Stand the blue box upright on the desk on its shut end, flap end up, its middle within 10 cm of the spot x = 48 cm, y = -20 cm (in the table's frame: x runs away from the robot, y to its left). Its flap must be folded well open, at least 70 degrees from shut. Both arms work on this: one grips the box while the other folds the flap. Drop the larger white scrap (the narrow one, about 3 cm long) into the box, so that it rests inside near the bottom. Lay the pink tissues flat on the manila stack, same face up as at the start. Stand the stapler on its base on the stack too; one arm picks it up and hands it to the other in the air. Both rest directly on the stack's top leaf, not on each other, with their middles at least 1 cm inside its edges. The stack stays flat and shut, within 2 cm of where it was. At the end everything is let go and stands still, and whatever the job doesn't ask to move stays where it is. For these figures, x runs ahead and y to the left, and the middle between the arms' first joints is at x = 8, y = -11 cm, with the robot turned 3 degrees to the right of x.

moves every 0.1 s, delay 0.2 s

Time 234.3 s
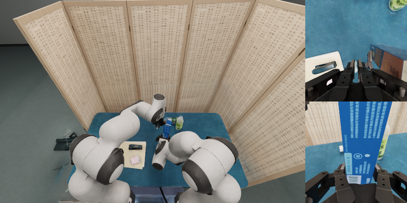C547 R525750385524544587596501473045e549622288 L507723389498600501597502474007e447621293

R496508500 L514507501
R496516500 L514507501
R495524499501499498490 L513506501
R496533500 L513505502
R496539501 L510504502
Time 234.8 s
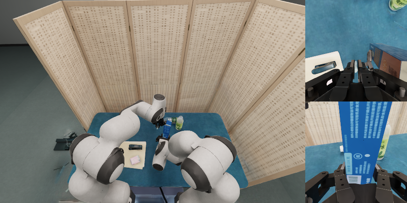C547 R524752385523542588597501474045e548623292 L508724389498600501597502475007e447621294

R497541503 L506503502
R499541504499501500490 L501501502
R501536505 L498500501
R503532504 L496498501
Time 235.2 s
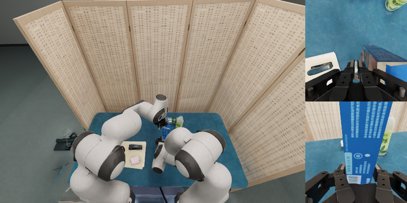C547 R522762384522541589597500476045e543626301 L512725389500600500597500474007e447622296

R505525504500502500490 L495498500
R507519503 L495498500
R507513503 L495499499
R508508502500503500490 L495499499
